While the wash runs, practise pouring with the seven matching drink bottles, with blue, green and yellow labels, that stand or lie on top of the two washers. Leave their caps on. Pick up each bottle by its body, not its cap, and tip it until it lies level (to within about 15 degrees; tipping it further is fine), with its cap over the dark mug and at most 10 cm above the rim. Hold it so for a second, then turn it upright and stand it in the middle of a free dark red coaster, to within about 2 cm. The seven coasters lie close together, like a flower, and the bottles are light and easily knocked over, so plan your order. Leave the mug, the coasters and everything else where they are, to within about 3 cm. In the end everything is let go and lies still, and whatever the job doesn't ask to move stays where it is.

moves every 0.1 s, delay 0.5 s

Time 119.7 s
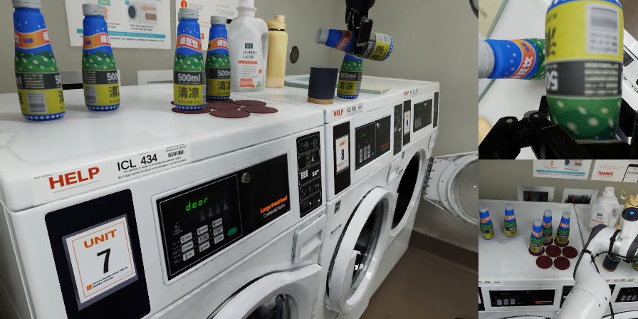C519 R578497497514588546506545411064e591474354

R463504455493503519490
R461505457493503519490
R459506459494502520490
R461507463494502519490
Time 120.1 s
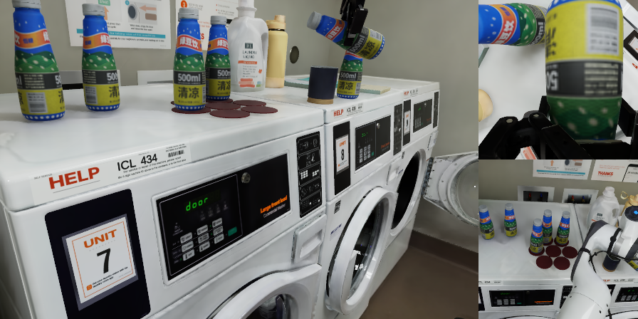C519 R568493488498590543499543410064e594469347

R460508465494502519490
R458509466494502519490
R461509469495502518490
R459510470495502518490
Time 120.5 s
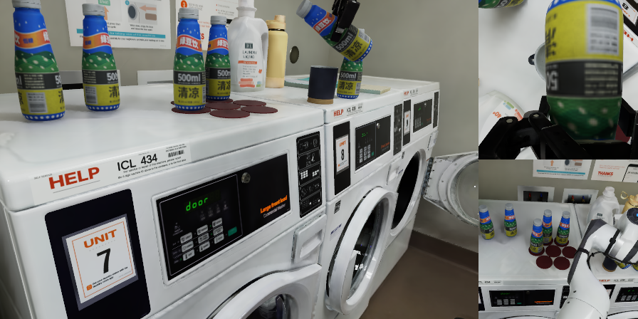C519 R556491479481591538492537407064e596465341

R457511471494502519490
R460512472494503518490
R459513474494502518490
R458514475494502519490
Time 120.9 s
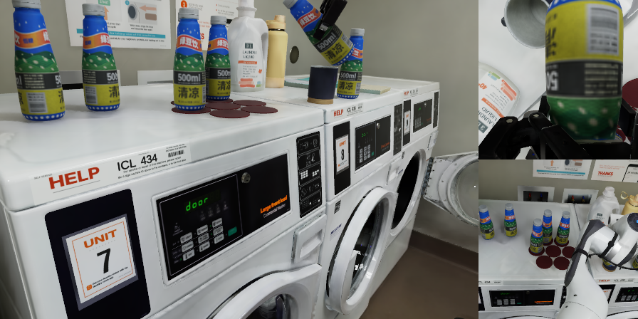C519 R544491473464587534487531406064e597462337

R460513477495501518490
R459515478496501517490
R458515479496500517490
R459515479496500517490
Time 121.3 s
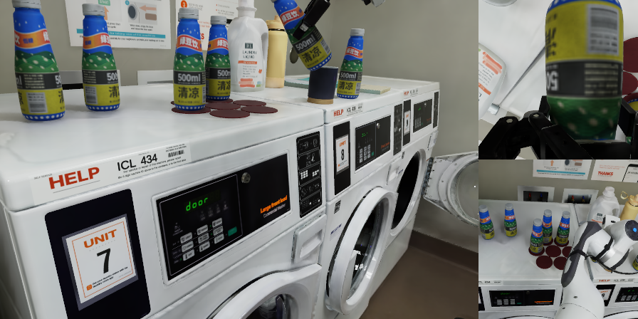C519 R531492468448580531482525405064e598461334

R458516480496500517490
R458518482497500517490
R459519484497500516490
R457521486497500516490
